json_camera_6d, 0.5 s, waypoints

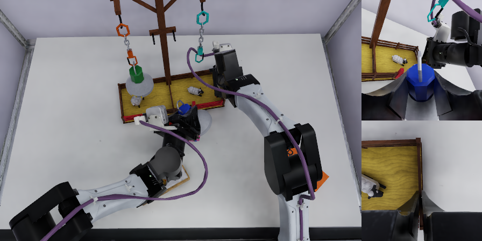R 137 -110 964, -6 -26 96, 99 -16 2, 4. L 18 -29 779, 14 -92 36, 82 -10 -57, 36. Camera 899, -2 -37 -93
{"right": {"position": [0.137, -0.110, 0.964], "rotation": [-0.146, -0.952, -0.268, 0.987, -0.157, 0.020], "gripper": 0.004}, "left": {"position": [0.018, -0.029, 0.779], "rotation": [-0.560, -0.371, -0.741, 0.816, -0.096, -0.570], "gripper": 0.036}}

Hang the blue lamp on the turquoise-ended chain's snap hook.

{"right": {"position": [0.126, -0.099, 0.958], "rotation": [-0.128, -0.964, -0.233, 0.990, -0.139, 0.028], "gripper": 0.000}, "left": {"position": [0.018, -0.029, 0.779], "rotation": [-0.562, -0.369, -0.740, 0.815, -0.096, -0.571], "gripper": 0.000}}
